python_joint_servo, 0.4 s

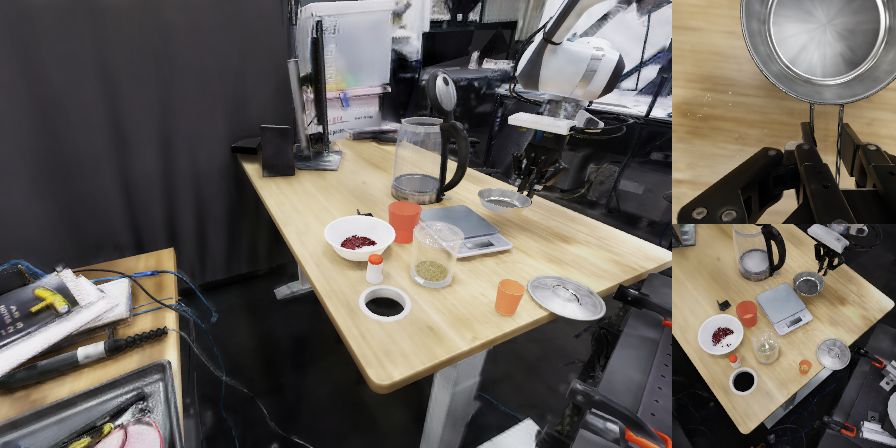R joints -24 35 -17 -111 34 131 36, 461 -343 75, 5 28 -96, 98 -21 -1, 24. Camera 204 528 418, 66 -58 -49, -67 -75 -2
arm.servo_j([-0.426, 0.614, -0.299, -1.942, 0.596, 2.295, 0.633])
arm.gripper.move(0.024)

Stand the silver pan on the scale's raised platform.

arm.servo_j([-0.303, 0.508, -0.296, -2.106, 0.671, 2.437, 0.865])
arm.gripper.move(0.000)
